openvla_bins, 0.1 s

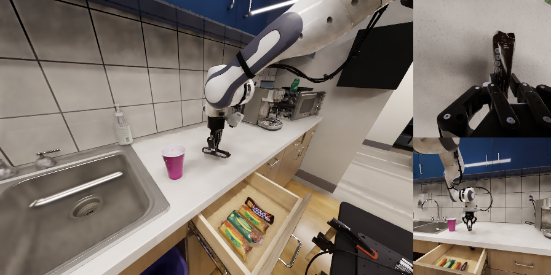R 38 62 604, -2 92 39, -39 35 -85, 27. Camera 553, 3 -91 -42

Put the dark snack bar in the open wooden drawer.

137 131 122 127 133 130 77
